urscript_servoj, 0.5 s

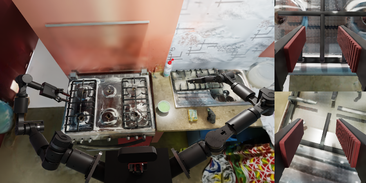R joints -9 4 -7 -84 111 37 -1, 633 -524 172, 50 18 -84, 27 -96 -5, 45. L joints 55 38 -99 -64 -87 107 75, 486 550 205, 2 -52 -86, -100 -3 0, 45. Camera -97 3 1366, 47 -2 -88, -5 -100 0
servoj([-0.1609, 0.0698, -0.1165, -1.4672, 1.9310, 0.6377, -0.0135]) # right
rq_move(120) # right
servoj([0.9609, 0.6716, -1.7234, -1.1175, -1.5170, 1.8601, 1.3015]) # left
rq_move(121) # left

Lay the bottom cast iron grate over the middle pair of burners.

servoj([-0.2664, -0.1136, -0.0458, -1.5060, 1.7998, 0.5963, 0.1997]) # right
rq_move(117) # right
rq_move(117) # left
